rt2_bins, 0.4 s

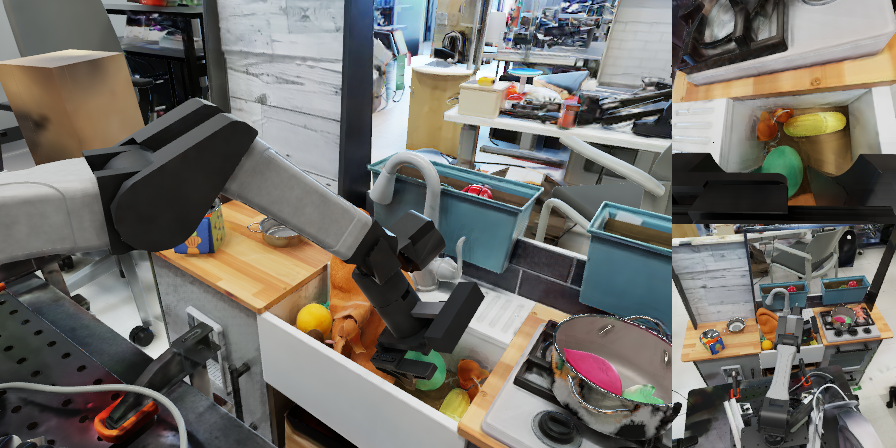R 570 -193 104, 27 -49 -83, -95 -3 -30, 68. Camera 117 -406 599, 68 56 -47, 64 -77 0

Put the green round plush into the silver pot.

0 129 128 128 128 126 128 16
